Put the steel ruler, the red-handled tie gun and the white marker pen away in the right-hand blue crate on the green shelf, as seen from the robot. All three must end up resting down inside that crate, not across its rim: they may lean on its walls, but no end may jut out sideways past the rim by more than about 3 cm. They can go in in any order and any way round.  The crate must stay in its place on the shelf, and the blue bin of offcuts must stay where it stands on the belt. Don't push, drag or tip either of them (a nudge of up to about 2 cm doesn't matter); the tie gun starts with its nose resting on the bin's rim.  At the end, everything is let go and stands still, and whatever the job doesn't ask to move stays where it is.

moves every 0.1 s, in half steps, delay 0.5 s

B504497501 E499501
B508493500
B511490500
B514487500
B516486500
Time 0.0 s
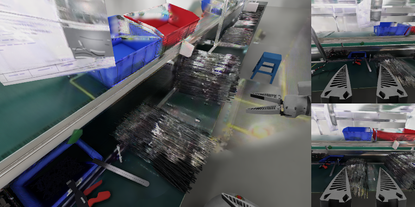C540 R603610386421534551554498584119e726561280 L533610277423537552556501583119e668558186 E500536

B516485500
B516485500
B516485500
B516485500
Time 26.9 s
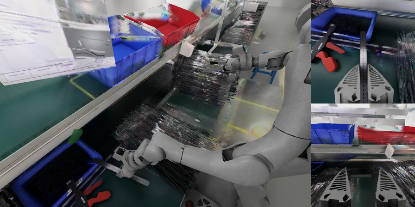C540 R579610476421534551554498584119e702561370 L449700350451585518534499594027e561598299 E500536

L517452496
L513466499e505494482
L509484499e502492484
L503494493
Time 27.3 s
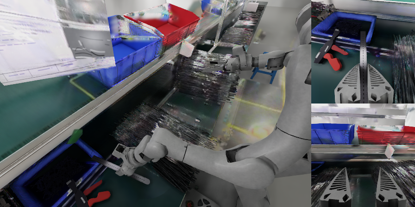C540 R579610476421534551554498584119e702561370 L451691349451585518534499594027e563598297 E500536

hold
hold
hold
hold
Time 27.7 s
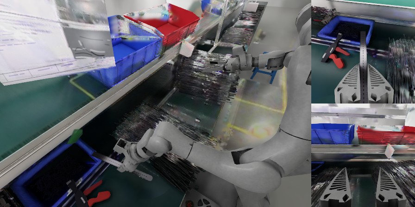C540 R579610476421534551554498584119e702561370 L454683348451585519534499594027e565598295 E500536

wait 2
L505498504500504504490
L511494510502508506490
L544488531503520512490
L569480548506532520490
L600472559505540523490
L615464564504546524490
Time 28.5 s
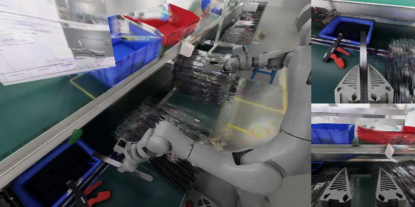C540 R579610476421534551554498584119e702561370 L454682348451585519534499594027e566598293 E500536

L619454573504548524490e557438418
L616448573502548525490
L605434582502548525490
L597426592502546522490
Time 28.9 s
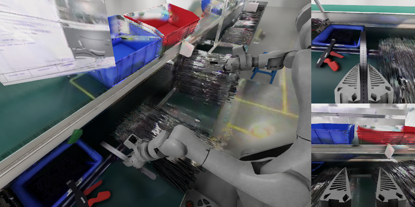C540 R579610476421534551554498584119e702561370 L463678356446578531549500587027e575594284 E500536

L577414600502544525490
L561406606502542525490
L543398608504538524490
L530392609505534526490
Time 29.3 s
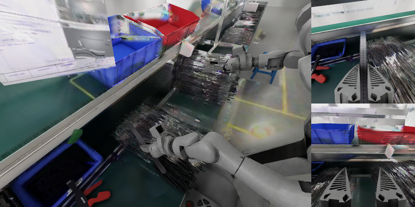C540 R579610476421534551554498584119e702561370 L485667372446567551574510566027e585584270 E500536

L517384611503532527490
L510380608503532527490
L500374603503528527490
L495370599502526525490e414506544
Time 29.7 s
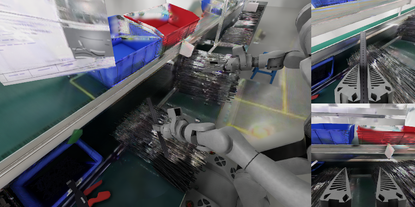C540 R579610476421534551554498584119e702561370 L500649392453558567588522542027e581576264 E500536

L489364590502524525490
L485358584502524525490
L484360575501522523490
L481358567501520523490
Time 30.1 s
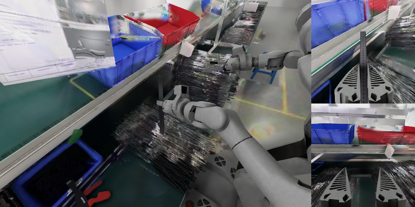C540 R579610476421534551554498584119e702561370 L505627414461549578590536523027e567575268 E500536

L479360559501518523490
L477362553500516522490
L474366545499512520490
L467366541497512521490
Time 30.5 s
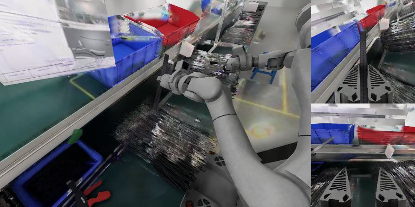C540 R579610476421534551554498584119e702561370 L505603431469544584587549507027e549574277 E500536

L461368535495510518490
L453370530495506518490
L439380535494502513490
L427390538492500510490
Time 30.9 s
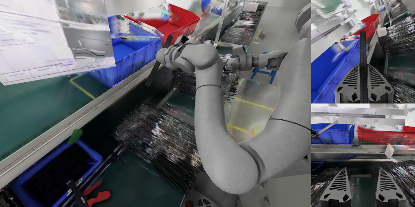C540 R579610476421534551554498584119e702561370 L503579442475541587580560495027e532566288 E500536

L402410544492494505490
L387430549490490499490
L385460550487486494490
L387476549487484491490
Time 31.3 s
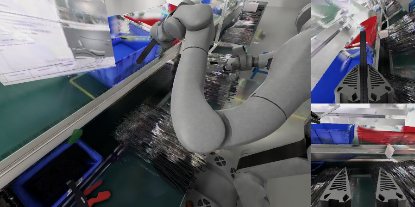C540 R579610476421534551554498584119e702561370 L497558449477544587573566486027e518551299 E500536

L400500543487480487490
L405518537486478485490
L416540528485478484490
L423552521486478483490
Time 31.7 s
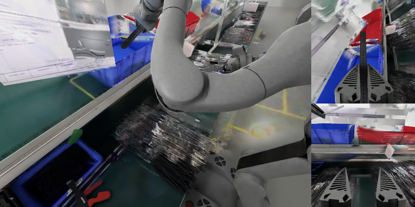C540 R579610476421534551554498584119e702561370 L477549457473553580575564482027e509534313 E500536

L442568516487480480490
L452580514488484477490
L467588514490488478490
L477592512491488479490
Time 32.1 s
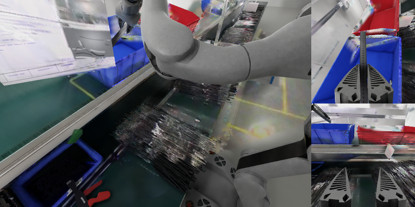C540 R579610476421534551554498584119e702561370 L457554464469565569583554487027e507523331 E500536

L490592511491490482490
L498586511492492484490
L501568509495494489490
L506552506496496491490
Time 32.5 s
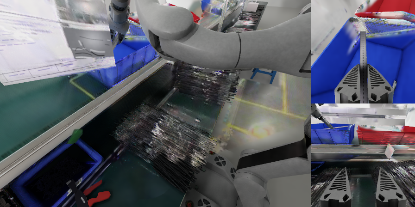C540 R579610476421534551554498584119e702561370 L444569467471576559592539495027e509518347 E500536

L505534504498498494490
L505518504
L504506502
hold
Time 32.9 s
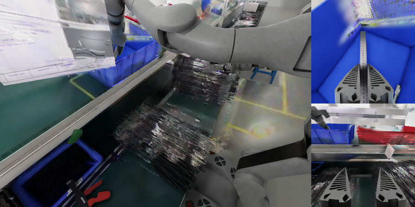C540 R579610476421534551554498584119e702561370 L441587468477582552596527501027e513518359 E500536

Le504494507
Le505494508
L494494499
hold
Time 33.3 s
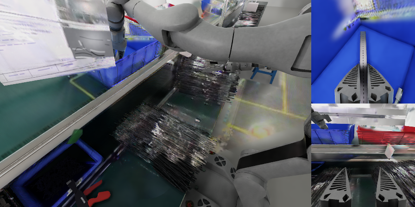C540 R579610476421534551554498584119e702561370 L442594469479583551597523502027e515519363 E500536

hold
hold
hold
hold
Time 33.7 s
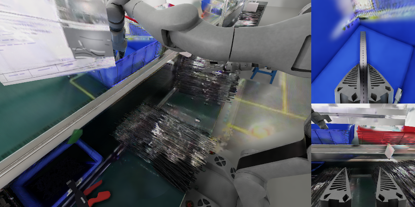C540 R579610476421534551554498584119e702561370 L442594469479583551597523502027e515518363 E500536

hold
hold
L500500500499500498516
L500500500499500498516
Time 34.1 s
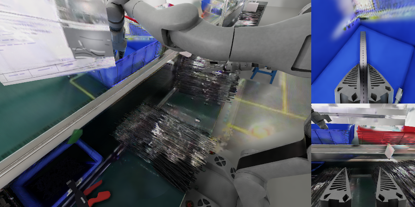C540 R579610476421534551554498584119e702561370 L442594469479583551597524502027e515518363 E500536

L504496502500500500515
hold
L498504497
hold
